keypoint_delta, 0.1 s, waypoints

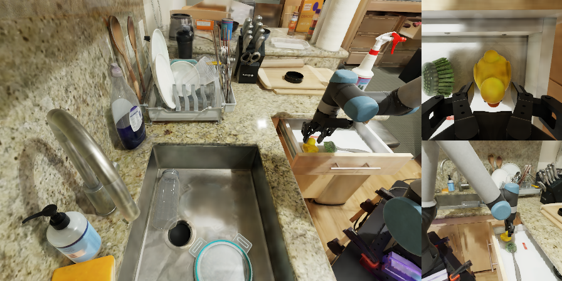R 464 579 652, 0 100 0, -100 0 -3, 52. Camera 678, 3 68 74, 100 -4 0

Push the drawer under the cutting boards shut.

R500494501504500498496500497
